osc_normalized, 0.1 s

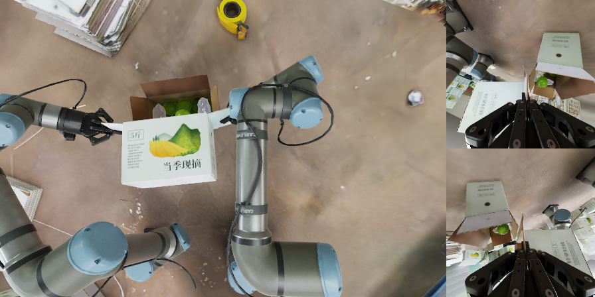R 575 -95 329, -42 74 -52, -90 -30 30, 3. L 512 255 329, -14 -84 -53, 95 3 -30, 3. Camera 484 -145 1108, -1 6 -100, 7 -100 -6

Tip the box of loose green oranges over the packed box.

[0.010, 0.001, -0.001, -0.008, 0.039, 0.000, 1.00, 0.011, 0.001, -0.005, -0.012, 0.038, -0.003, 1.00]
